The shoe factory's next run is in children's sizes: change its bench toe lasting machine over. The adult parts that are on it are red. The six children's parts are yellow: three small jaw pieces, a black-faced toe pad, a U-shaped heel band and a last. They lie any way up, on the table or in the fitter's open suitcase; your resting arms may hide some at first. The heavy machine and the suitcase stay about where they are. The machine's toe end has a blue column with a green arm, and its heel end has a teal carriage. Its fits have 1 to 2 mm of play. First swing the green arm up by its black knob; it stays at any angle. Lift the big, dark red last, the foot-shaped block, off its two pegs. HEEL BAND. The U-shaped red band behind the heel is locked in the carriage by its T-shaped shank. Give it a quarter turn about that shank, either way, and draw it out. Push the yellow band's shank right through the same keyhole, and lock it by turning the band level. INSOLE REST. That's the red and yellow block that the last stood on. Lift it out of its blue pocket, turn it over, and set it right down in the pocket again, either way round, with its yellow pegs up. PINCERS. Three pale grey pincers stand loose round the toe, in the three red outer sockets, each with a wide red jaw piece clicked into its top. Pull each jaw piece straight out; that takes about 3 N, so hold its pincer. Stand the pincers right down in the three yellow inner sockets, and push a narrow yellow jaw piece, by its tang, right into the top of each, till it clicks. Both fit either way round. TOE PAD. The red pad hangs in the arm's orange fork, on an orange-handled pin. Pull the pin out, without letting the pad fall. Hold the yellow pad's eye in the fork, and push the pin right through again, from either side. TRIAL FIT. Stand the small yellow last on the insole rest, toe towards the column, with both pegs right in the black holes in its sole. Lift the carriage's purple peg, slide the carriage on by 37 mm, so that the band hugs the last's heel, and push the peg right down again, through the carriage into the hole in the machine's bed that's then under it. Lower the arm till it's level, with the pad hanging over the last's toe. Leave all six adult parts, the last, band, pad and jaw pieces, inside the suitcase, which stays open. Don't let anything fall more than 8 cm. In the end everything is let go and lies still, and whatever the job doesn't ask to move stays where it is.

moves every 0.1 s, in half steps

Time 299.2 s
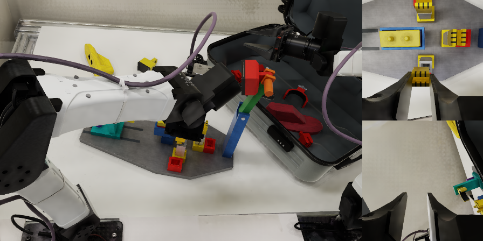C549 R560623432414518548499593462028 L521647368507577563599502487022

L513494506503500492490
L515492508503500492490
L515492508503500492490
L513492506503500494490
L515496508503500492490
L515500508503500492490
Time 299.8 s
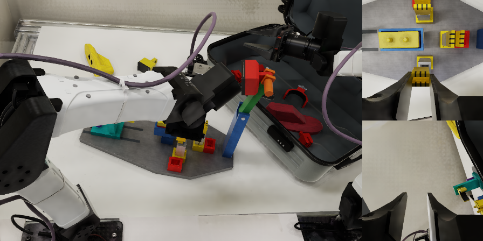C549 R560623432414519548499593462028 L521646368508576564599500487022

L511506507503500494490
L504512501
L504510499
L504504501
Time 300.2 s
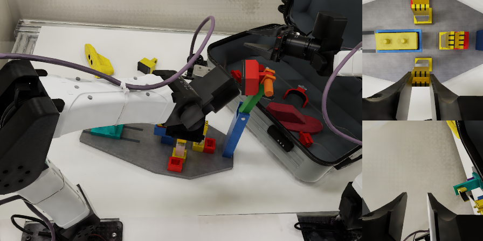C549 R560623432414519548499593462028 L522648368509576565599500487022

L504498501
L504498501
hold
hold
L506506503
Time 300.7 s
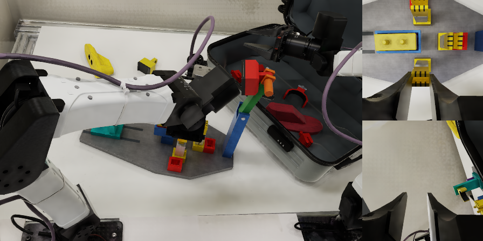C549 R560623432414519548499593462028 L522648369509575565599499487022

L509514505501500496490
L504522501500500498490
L500528498498500500490
L495530493495502505490
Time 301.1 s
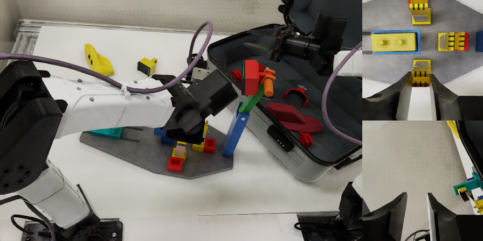C549 R560623432414519548499593462028 L522650369510575565599498487022

L490536485489502508490
L485538480485502512490
L483538478483504512490
L485530480485504512490
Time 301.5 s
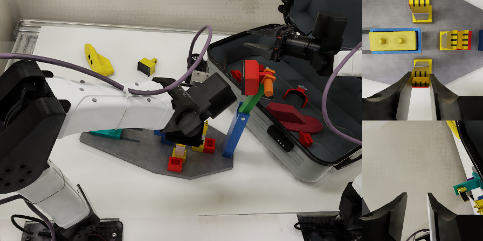C549 R560623432414519548499593462028 L522652368509576565599499487022

L485530480485504512490
L490522487491502507490
L497512494494502503490
L500506498496502503490
L504498501500500500490
L504500501
L504500501
L504500501
L504500501
L504500501
L504500501
L504500501
L504500501
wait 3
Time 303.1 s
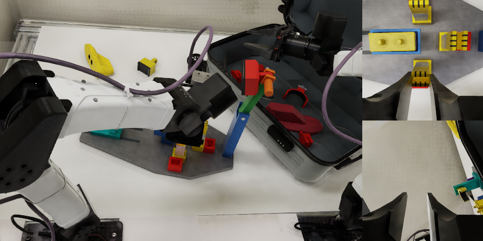C549 R560623432414519548499593462028 L522652369509575565599499487022

hold
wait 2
R488504504497512490500 L500498500498500498524
R477510509494526483500 L498498498498500498524
R471498492496538470500 L484474488500496502523
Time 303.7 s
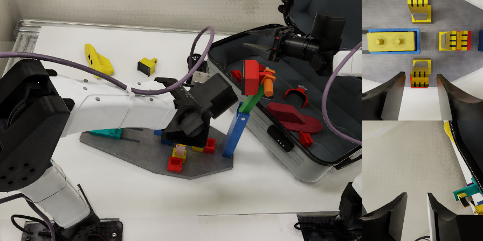C549 R560625434418521552499592460028 L522653368509576565599499487042

R468476468503544459500 L469446480504492503500
R490446441515548448500 L467428466506492503500
R521428431522554441500 L466418458508494503500
R556436420524556436500 L480446458502500502500
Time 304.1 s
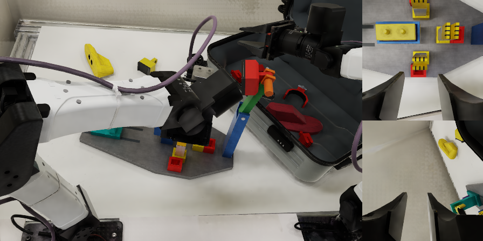C549 R555616425437533570510593465028 L522644364510575566599497488045

R577456411518558435500 L491480465496504503500
R589476393513554434507 L490506471483522512500
R593486381509552434507 L490512473473540522500
R591490365512544440511 L495486480464562517500
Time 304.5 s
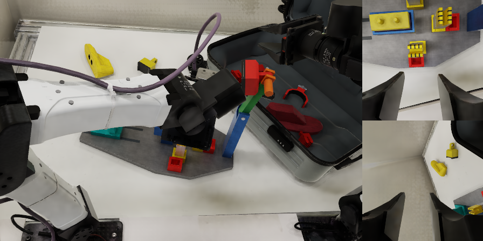C549 R563605408462536585525593472035 L523644360514579559598499479045

R590488355513538446506 L501458490461578509500
R576492359513528460510 L504426501465592495511
R563492367512522472506 L506412503472606486511
R545500385512512482509 L513412504483616480518
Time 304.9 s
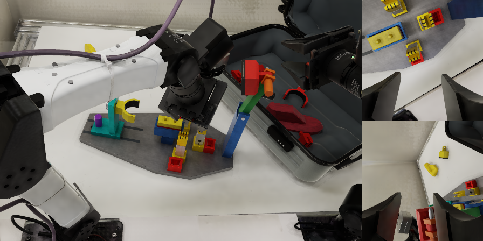C549 R568598387472531591535591480045 L524634365530585543589491455055

R533506397511504489506 L518414502492622473511
R521506415509498495506 L530414500505626463518
R512502424508494501500 L536410499516626454511
R502506435506490503500 L543402502529620444517
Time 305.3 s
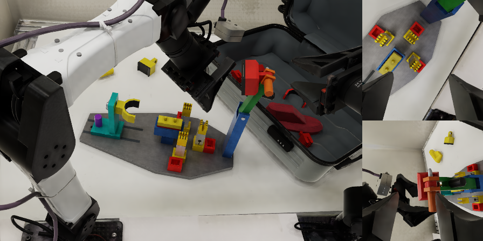C549 R568595369464525590534593488052 L526621371558579520555481419075

R496506442507488505500 L549396504538614436510
R489502449505486507500 L548394500542600436507
R483498450503484510500 L546394496544588436500
R479504464503484508500 L539402493541570442500
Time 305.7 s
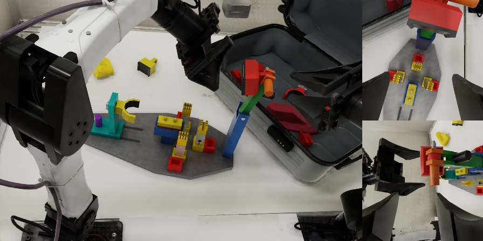C549 R564596358451521584530595495052 L533607377582557500507491401085

R477514479504484503500 L534408496539556446500
R484526502504492499500 L533444490523536463500
R483530510504494497500 L535474487509520475500
R492532515503498494500 L539496489502512486500
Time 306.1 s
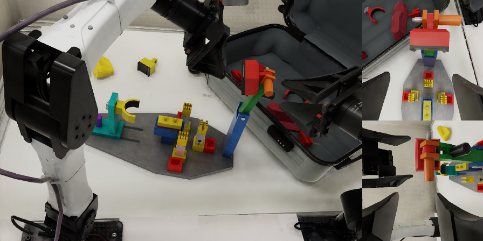C549 R561600359449520583530595496052 L537600379589545494492503400085

R496534517501500492500 L543512488497508492500
R499522508501498494500 L540516479493508495500
R500510502501496496500 L531520476490508497500
R499502496503494496500 L515516480492506497500
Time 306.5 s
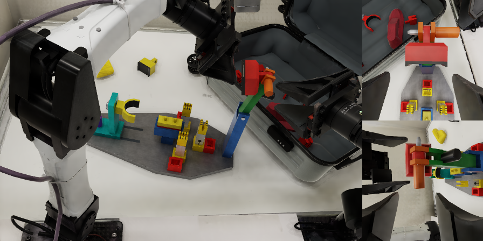C549 R561604361450521584531595495052 L543602377590543491489501401085

R499500494504494497500 L506510485494504497500
R501502496 L500506488
R502504498 L500504488
L500502488
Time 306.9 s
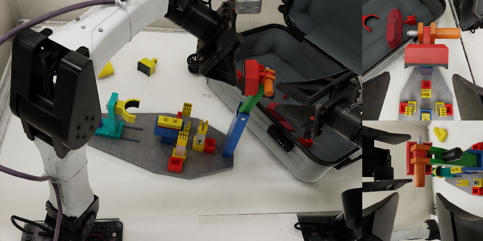C549 R561603360449520583532595496052 L543603377590543490489500401085

L498502486
L498500486
L500496488
L501490490
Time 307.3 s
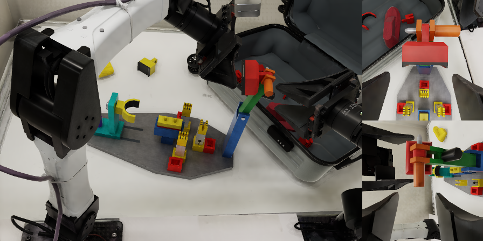C549 R561604360448520583533594497052 L543605377590543489489498401085

L499488490
L499490492
L499492494
L497494496
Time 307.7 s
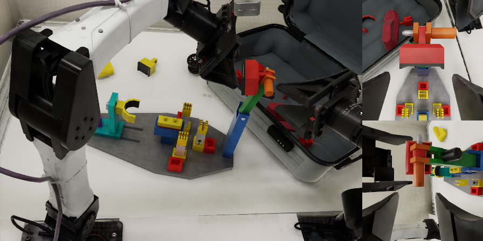C549 R561604360448520583533594497052 L543604376590542488488498401085

hold
hold
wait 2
R489504508498502498500 L511504507504500499500
R478510515497502496500 L523506509506498497500
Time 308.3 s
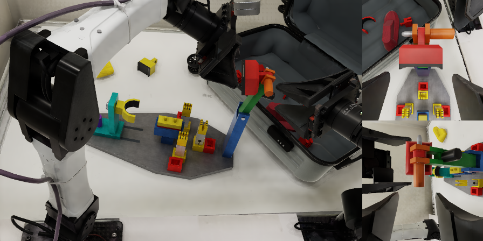C549 R561604361449520583533594497052 L544603375590541488487499401085

R472512520 L535512507506498497500
R468512520 L543516504
R472508520500498498490 L539516503502498502494
R475506521500496500490 L531516504503496504494
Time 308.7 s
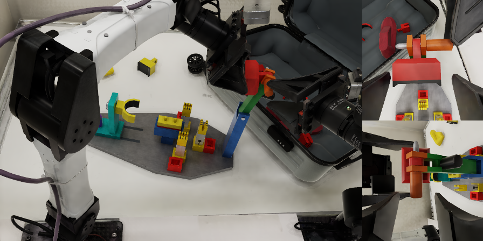C549 R558606365451522584534594495046 L549605373591539485484500401082

R481508523500498498488 L519514508501496504500
R485514522499500496495 L510516513501494506500
R491504509500498498500 L504514516501492506500
R496494501502498502500 L504514518501492506500
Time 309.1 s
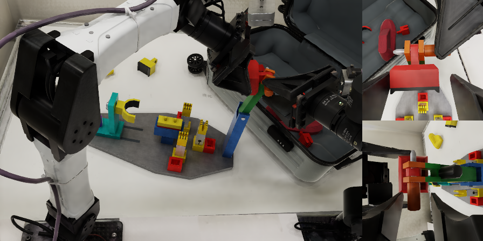C549 R557607368452523585535594494038 L550605373591539485484500401080

R497490496 L504514516501494506500
R499490496 L504514516501494506500
R498494498 L504514514501494504500
L504512512
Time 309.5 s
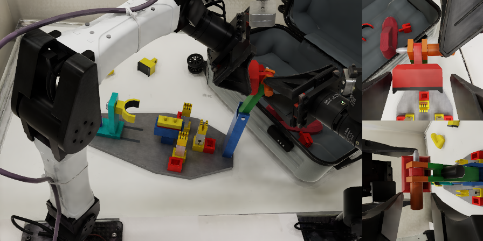C549 R558606368452522585533594495038 L551606374590541487486501401080

L503508508
L501506504
L500504500
hold
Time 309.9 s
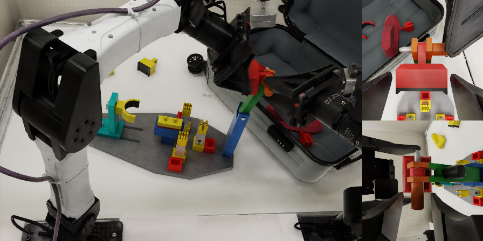C549 R558606368452521585533594495038 L551607375590542489487501401080

R500500500500500498462 L500502498498502500460
R500500500500500500462 L500500498498502500460
R500502500500500500475 L500500498500502500460
R498500500500500500485 L500498498500502500460
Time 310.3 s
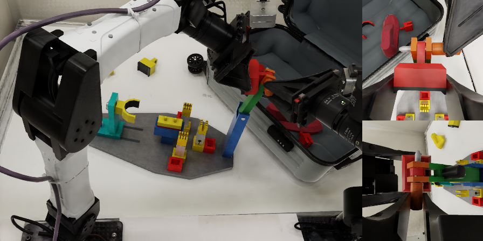C549 R558606368452521585534594495016 L551607375590542488487500401058

R500500500500500500485 L500498498500502500460
R500500500500500500485 L500498500500502500460
L500498498
hold
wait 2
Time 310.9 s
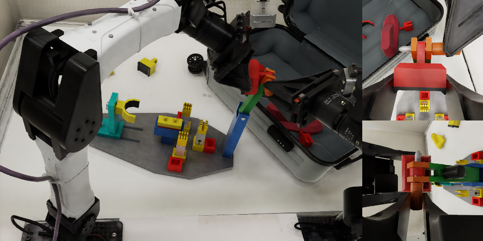C549 R558606368452521585534594495016 L551607375590542488487500401058

R506492497498506502490
R514482496499512504490
R513482490499512504490
R512482486499510504490
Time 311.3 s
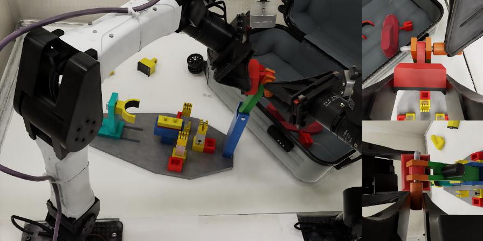C549 R557606367454521586533594495016 L551607375590542488487500401058

R512482484499508504490
R512482482499506504490
R509486479498504500490
R503492475497500496490
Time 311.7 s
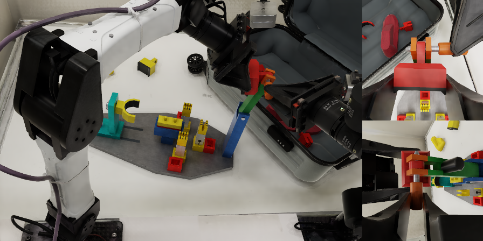C549 R557606365456521587532594494016 L551607375590542488487500401058

R503492477
R505492477
R505490475
R505490473
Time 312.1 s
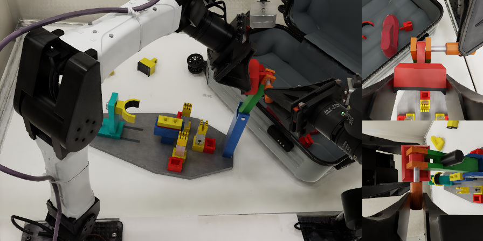C549 R557606363456521587533594494016 L551607375590542488486500401058

R500490472498496500490
R499490474498494500490
R497496480498492500490
R496500482498490500490
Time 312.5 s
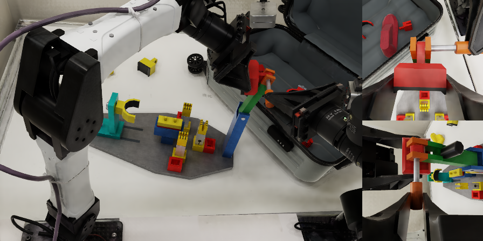C549 R557606360455521587534594495016 L551607375590542488486500401058

R496500486498490500490
R496500486498492500490
R496500488498492500490
R496502488498494500490
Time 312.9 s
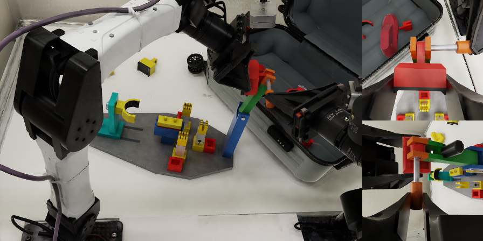C549 R557606360454521587533594495016 L551607375590542488486500401058

R494502489498492500490
R496500488498494500490
R497502490498494498490
R497502492
R495500495
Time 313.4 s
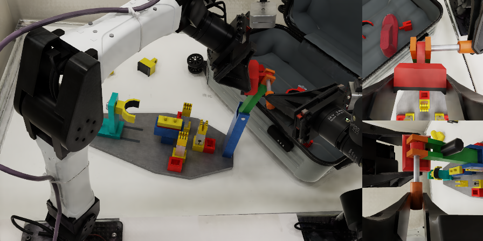C549 R557606359453521586534594495016 L551607375590542488486500401058

R495500495
R496500497
R497500496
R497500496
R497500496
R497500496
R497500496
R497500496
R498500498
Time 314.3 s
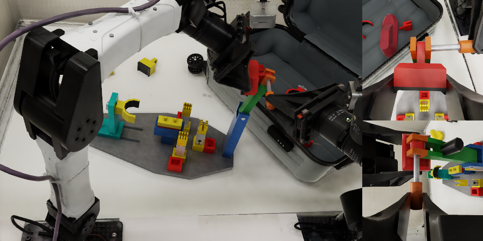C549 R557606359453521586534594495016 L551607375590542488486500401058

hold
L483492492501504496490
L467488482501510494490
L455492484501510494490
L447496483501508496490
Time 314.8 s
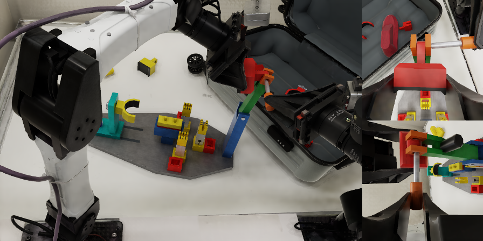C549 R556606358451522584534594495016 L548607375591540487485501401058

R503500504 L452500484500504498490
R503498506 L458506487
R503498506 L477518493496500503490
R503498506 L491530505495496507490
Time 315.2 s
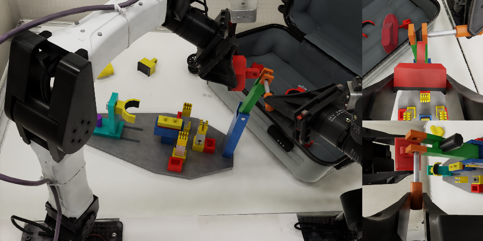C549 R556606358451522584534594495016 L544606375591539486484501401058

R503498504 L497528506497494506490
R503498504 L497522506499496506490
R503500506 L495520509499494506490
R503500506 L495520509499494506490
